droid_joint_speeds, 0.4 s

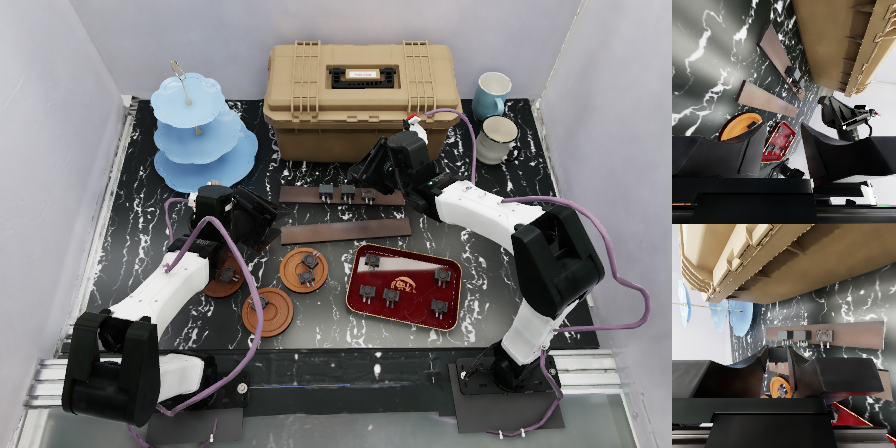R joints 31 101 65 3 2 53, 420 -37 137, 76 39 -53, -7 -75 -66, 30. L joints -13 73 36 -1 16 -69, 317 146 120, 68 -44 -59, 41 -44 80, 54. Camera -164 50 946, 49 -3 -87, -5 -100 0

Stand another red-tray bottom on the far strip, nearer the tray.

[0.11, 0.25, 0.50, -0.64, 0.41, -0.35, 0.79, -0.12, -0.11, 0.19, -0.71, -0.61, -0.08, 0.39]
